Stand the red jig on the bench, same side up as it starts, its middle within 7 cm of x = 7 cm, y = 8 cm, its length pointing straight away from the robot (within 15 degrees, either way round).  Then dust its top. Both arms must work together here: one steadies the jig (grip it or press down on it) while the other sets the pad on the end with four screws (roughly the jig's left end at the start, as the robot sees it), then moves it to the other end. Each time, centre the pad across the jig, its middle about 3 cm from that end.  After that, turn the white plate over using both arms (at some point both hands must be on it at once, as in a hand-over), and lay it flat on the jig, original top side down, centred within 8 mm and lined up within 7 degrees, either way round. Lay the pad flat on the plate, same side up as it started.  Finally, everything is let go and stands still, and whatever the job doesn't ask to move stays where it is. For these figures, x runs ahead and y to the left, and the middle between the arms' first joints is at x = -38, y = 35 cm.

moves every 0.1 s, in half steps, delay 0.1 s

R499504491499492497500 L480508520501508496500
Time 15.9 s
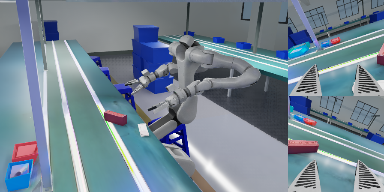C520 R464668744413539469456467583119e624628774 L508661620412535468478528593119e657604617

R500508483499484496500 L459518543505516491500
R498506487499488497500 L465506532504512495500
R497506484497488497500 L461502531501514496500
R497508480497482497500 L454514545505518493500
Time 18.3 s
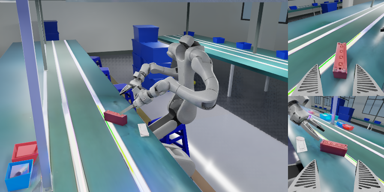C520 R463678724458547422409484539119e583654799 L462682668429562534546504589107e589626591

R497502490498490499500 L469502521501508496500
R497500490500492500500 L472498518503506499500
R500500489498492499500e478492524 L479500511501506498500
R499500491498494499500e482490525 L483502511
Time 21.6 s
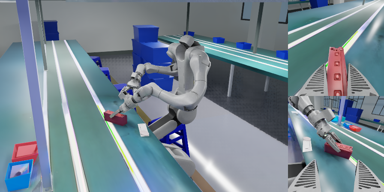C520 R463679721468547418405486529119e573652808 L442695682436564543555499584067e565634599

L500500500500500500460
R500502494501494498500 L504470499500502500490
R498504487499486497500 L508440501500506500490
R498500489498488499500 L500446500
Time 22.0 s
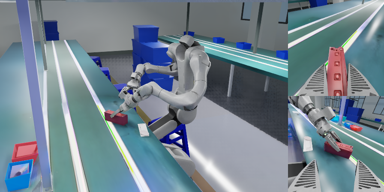C520 R463680720473547416404488525119e570652809 L444691682437565544556499583067e565631598

R495500485499486497500 L517466500501518503490
R499506474498476495500 L539474504502534501490
R493504474498472495500e411484527 L539476493499538504490
R488500474497474497500e408476530 L535480487498536506490
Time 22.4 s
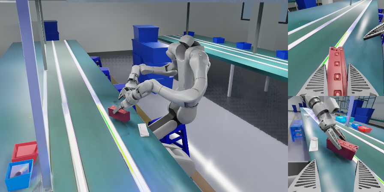C520 R464682715487546412401493511119e558652810 L451687684448564556572498569067e565624593

R489506479501474498500 L538484490499536504490
R489504477499472496500 L539484493501538503490
R486494486498484499500 L515486493501522503490
R481490489497488501500e445470516 L511486493501518504490
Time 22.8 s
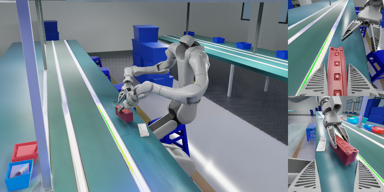C520 R463684711503546411400496494119e543648812 L459686683462564567586498551067e566616590

R495500483499484497500e438464518 L525490501501524503490
R485502495502484501500 L524490498501522503490
R488492493499490502500 L507488498499512504490
R488490491499494502500e466478507 L506490500499510502490
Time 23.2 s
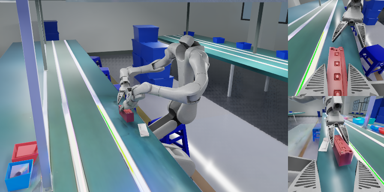C520 R463685709513545411401498485119e534645813 L464685683471564571592499539067e565614589

R497498490498492499500e464472510 L512492502501514503490
R490498498500492500500 L512492502501512503490
R489494496499494502500 L508492503501510503490
R492494493499494502500 L508492503502510501490
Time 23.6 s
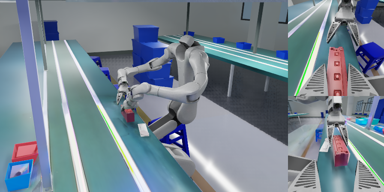C520 R462685707518543412402499480119e528642814 L467685683477564573595499531067e564613589

R496498492500494500500e471478504 L508492503502508501490
R496498494500494500500e468474507 L506492502501508503490
R485494501501494503500 L508494503501508503490
R491494497 L503494503
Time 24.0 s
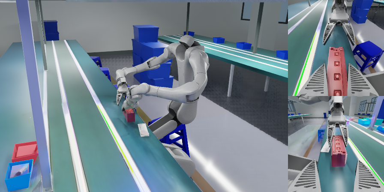C520 R463686706523543413403501475119e524640814 L469685682481564575597499525067e563613589

R495494496e493494502 L499494504
Re496492505 L497494503
R496496501 L499494502
R496496499 L499494502
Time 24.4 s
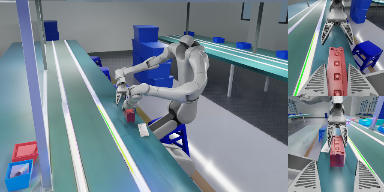C520 R462685706523543413403500475119e522639813 L469685682481564575597499525067e563613589

L499494502
L499496502
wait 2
R506512479
R510522455
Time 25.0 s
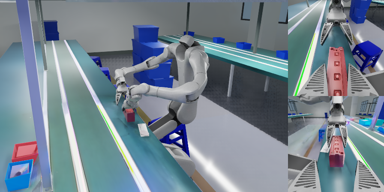C520 R462686704523543413403500475119e522640812 L469684683481564575597499525067e563613589

R513526441502500501500
R512524438e490508486
R510518450501500503495e490502492
R498506465501502503495
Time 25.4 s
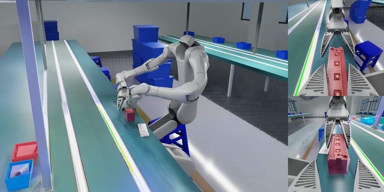C520 R465691693523544413403500475116e521642809 L469684683481563575597499525067e563613589

R500508477502500501494
R504508482
R500506487499500502495
R501506492
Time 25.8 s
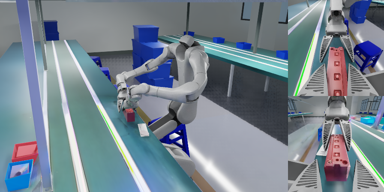C520 R466693689523544413403500475108e520643808 L469684683481563575597499525067e563613589

R501504496500500500460e496492505
R501504498500500500460e495492507 Le494492498
R495496502499500502460 Le494492498
R497498501499500502460
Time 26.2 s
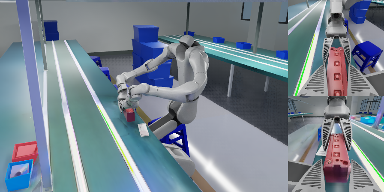C520 R466693688522544413403500475083e520643808 L469684683481563575597500524067e563612589

R499500502502500501460
R499500502502500501460
L501504498498500499533
L501502498498500499533
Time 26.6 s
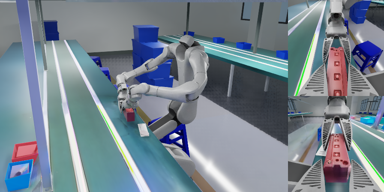C520 R466693688522545413403500475083e520642809 L469684683481563575597500524070e563611589

R492500527500508500490 L503480492498500499528
R485496554500514500490 L506460489501500498506
R489502571500524500490 L508446477
R495506573501530498490 L512446468498498499500
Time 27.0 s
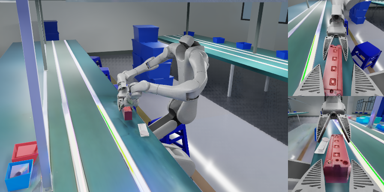C520 R461691697511544411401498486083e524637815 L470677681482563575597499524097e564608588

R511516551501518496490 L509464476
R517518536501520496490e553472536 L515494469498494499500
R504502529499532497490e570470541 L526512458500490500500
R524522534501536492490 L533522450500488500496
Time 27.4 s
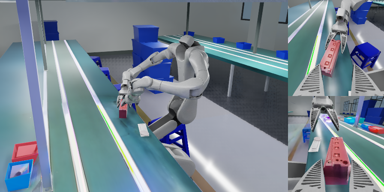C520 R457689706492543410400496506084e535629825 L472673674478564574596500529098e571604585

R534534536503534491490 L535524451498490499500
R532528535501534492490e603504516 L532524452498490499500
R528524534501536492490e611518506 L532522452498490499500
R513514535498540493490 L532522452499488497500
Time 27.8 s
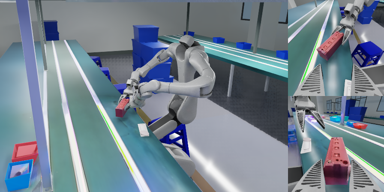C520 R459692713471545415405498532083e552626830 L479678664473564572593500536094e582600583

R512508532499538497490 L532522452499488497500
R509506533499536497490 L533522450498490499493e548482503
R505502532499536497490 L532522452498490499493e547480504
R500502534500538500490 L543534458501490496495
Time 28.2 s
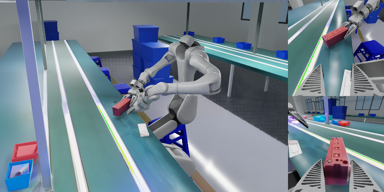C520 R459693720449545426417499556083e569627829 L484681654467565568590500544086e591595583

R501500532500538500490 L540528455501490498500
R504500531499538497490 L533524450498488499500
R501496532498536499490 L549544458500488494500
R499496532500536500490 L563556461504488489495
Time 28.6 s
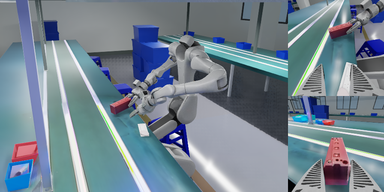C520 R459694728431545443436500577083e581628826 L486680644459564565587505550085e600592585

R497496533500538500490e554524464 L569560457504488489495
R492504533499536502490e548532456 L571562456502488488500e560530516
R485512535499536504490 L571562456502488488500e571554515
R488506521499522502490 L556556482504490489500
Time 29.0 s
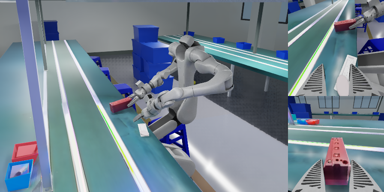C520 R459697735419546463458500591083e590632820 L495687634457566561583502556079e609596588

R486510514499512502490 L531530484504492495496
R489524513499508502490 L525518473501494498500
R488524515499508504490 L525520471501494498500e541546515
R492516510 L516514485e531546514
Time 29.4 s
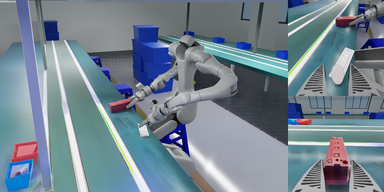C520 R458701737417545467464500593084e592636816 L501692630456566560580499560075e616602590

R495506507 L504502489502494501500
R496502505 L507504486
R497502503 L513510488498496499500
R497502503 L511510487
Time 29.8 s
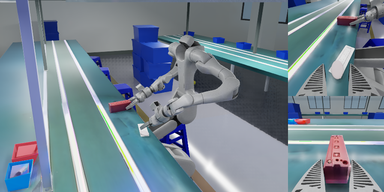C520 R458703737416545468464500593083e592637815 L501692628453566559578500562075e620607591

R497502503 L510510491
R497500503 L508508490
R497500501 L508506490500498500500e511512506
R497500501 L509506488e511512506
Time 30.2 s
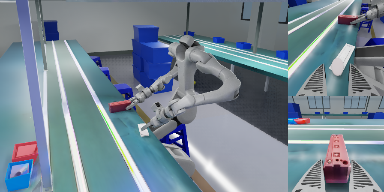C520 R458704738416545468465500593083e592637815 L503693626452566558577500563075e622608592

R497500501 L506506489
L505504493
L503502497
hold
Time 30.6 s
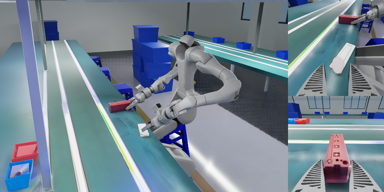C520 R457704738416545468465500594083e592637815 L503693625452566558577499564075e622609593

hold
R497498501500500500506 L493520514
L483536530498498499500
L476536532
L478532526
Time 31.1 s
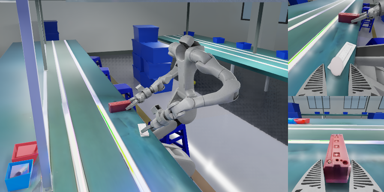C520 R457704738416545468465500594083e592637815 L502699629452566558576499564075e621610592

R500502500 L480524514497500501495
R500506500 L485516507497500501495e490524503
R501506498 L489510502500500500492e496524505
R501506498 L492506505502500501492
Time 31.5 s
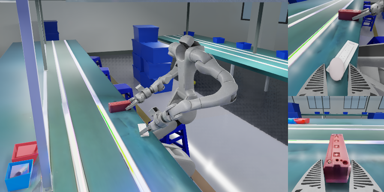C520 R457704738416545468465500594084e592637814 L499704633452566558577499564067e618614592

R501504498 L494504498500500500492
L500502500500500500492
L500502500500500500492
L500502500500500500492
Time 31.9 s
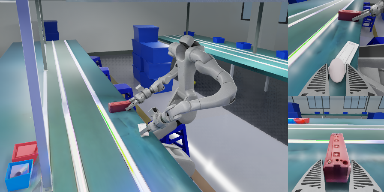C520 R457705738416545469465500594084e592638814 L498704633452566558577499564052e618615592

L500502500500500500492
L500502500500500500492
L500502500500500500492
L502502501500500500492
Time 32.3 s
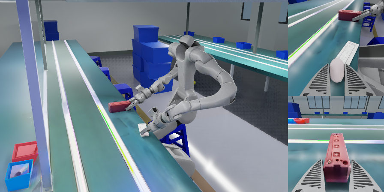C520 R457705738416545469465500594084e592638814 L498704633452566558577499564045e618615592

L502502501500500500492
L502500501498500499492
L501500498498500499495
L501502498501500498495
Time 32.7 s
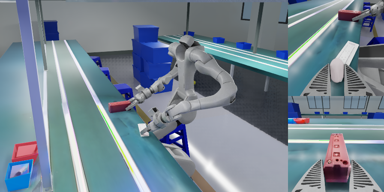C520 R457705738416545469465500594084e592638814 L498704633452566558577500564042e618615592

L497472501500500500506
L495442507
L500456513
L493474531
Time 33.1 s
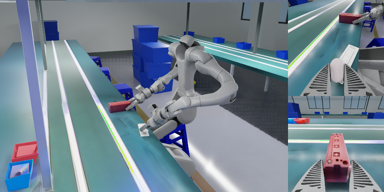C520 R457705738416545469465500594084e592638814 L497697633452566557577500564042e618613592

L474464548504504499500
L464456553504506501500e475510493
L456462550501504504500e470518495
L453472558502504505500
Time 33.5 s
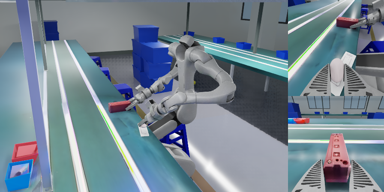C520 R457705738416545469465500594084e592638814 L492692643454565560578498562042e614614591

L452478557502504505500
L462478533
L464476536502504505500
L461484554503504503500
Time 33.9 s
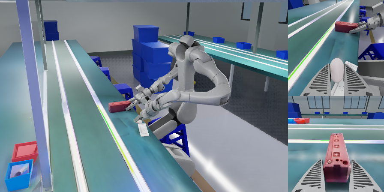C520 R457705738416545468465500594084e592638814 L487691653455564563580498560042e607618590

L449476558502504505500
L462478533
L462476533502502505500
L461486550503504503500
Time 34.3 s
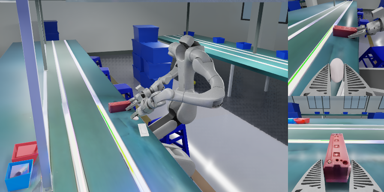C520 R457705738416545468465500594084e592638814 L480689663456562565582498557042e599623590

L451480559502506505500
L462480533
L462480533502502505500
L461488548
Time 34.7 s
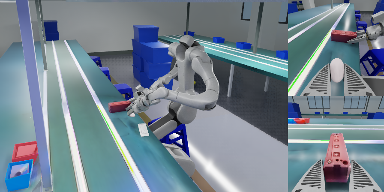C520 R457705738416545468465500594084e592638814 L473688672457560568584498554042e590628592

L453482558503504503500
L467482537
L466482534503502503500
L463488550503504503500
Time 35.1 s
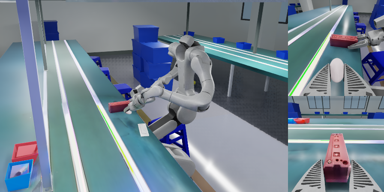C520 R457705738416545468465500594084e592638814 L467686682458558570585498552042e581632595

L455484560503504503500
L468484535
L468482535501502503500
L461488550501504503500
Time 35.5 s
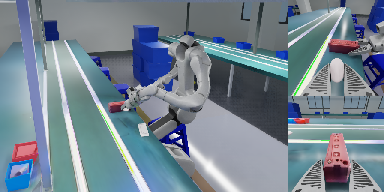C520 R457705738416545468465500594084e592638814 L461685692460557572587498550042e572635599

L453482559503504503500
L467484537
L469486538503502503500
L463490548503504503500
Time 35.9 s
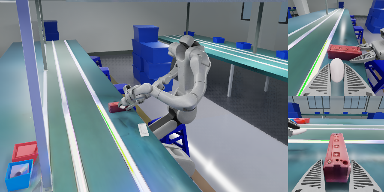C520 R457705738416545468465500594084e592638814 L454683701461556574588498548042e563637603

L455482560505506504500
L467482539
L470484540503504503500
L464490553
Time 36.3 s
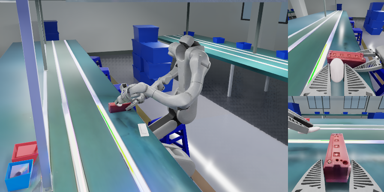C520 R457705738416545468465500594084e592638814 L448682710463553576589499545042e554638609

L460488562503504503500
L460496556
L463504548
L470504540501502503500
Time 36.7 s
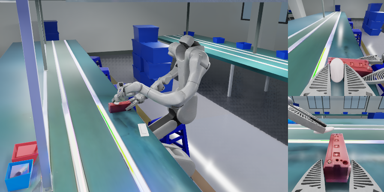C520 R457705738416545468465500594084e592638814 L441683721464552577590499543042e546638615

L480500525
L485504518
L485508518
L485508518
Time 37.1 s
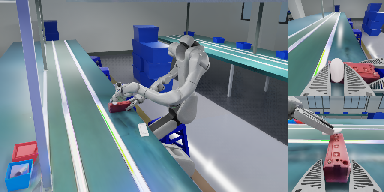C520 R457705738416545468465500594084e592638814 L438685726464552578591499542042e543638619

L486506514
L490504511
L493502508
L494500506
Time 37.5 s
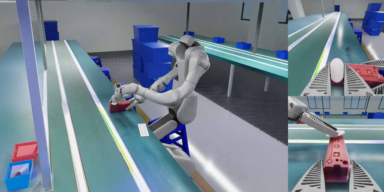C520 R457705738416545468465500594084e592638814 L436687728464552578591499542042e541638622

L494502504
L496506501
L497508501
L498508499
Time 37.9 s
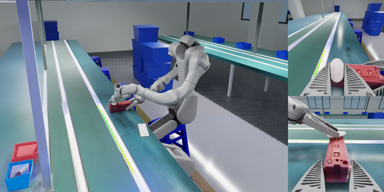C520 R457705738416545468465500594084e592638814 L436687729464552578591499542042e541638622

L498506499
L499504497
L499504497
L499504497
L499504497
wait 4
L515500505504500501500
L530500511509500503500
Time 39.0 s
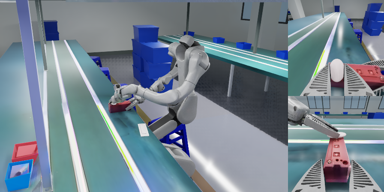C520 R457705738416545468465500594084e592638814 L436688729463551578590500543042e542639622

L551500518508500503500
L561498524506502500500
L565498526
L564498523
